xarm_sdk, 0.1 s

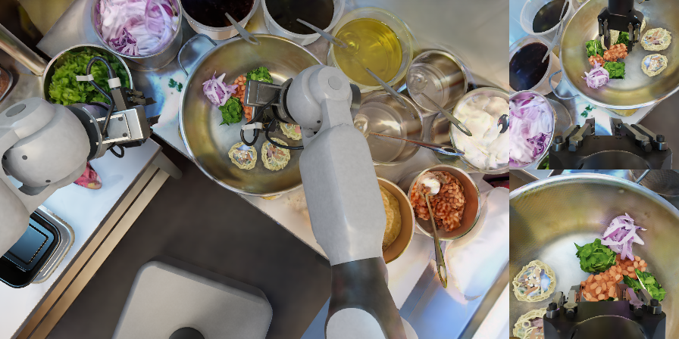R 668 56 43, 4 29 -96, 96 24 12, 47. L 576 220 189, 43 -16 -89, -80 -52 -29, 21. Camera 448 54 949, 11 -5 -99, 33 -94 8
right.set_servo_cartesian([667.7, 56.5, 43.4, 173.1, -15.7, 106.1])
right.set_gripper_position(454)
left.set_servo_cartesian([575.5, 220.5, 189.3, -161.8, -20.5, -63.7])
left.set_gripper_position(204)

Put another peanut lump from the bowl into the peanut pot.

right.set_servo_cartesian([667.6, 54.2, 74.7, 172.9, -15.9, 106.0])
right.set_gripper_position(394)
left.set_gripper_position(195)
